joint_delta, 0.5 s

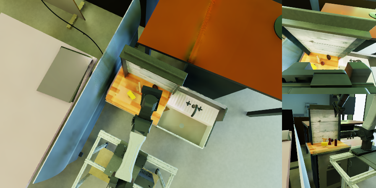R joints 6 73 70 -39 0 -4, 340 35 293, 73 8 -68, 16 -99 5, 38. Camera 196 27 1287, 14 7 -99, 44 -90 0

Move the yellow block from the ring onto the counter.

R611663495474414291506
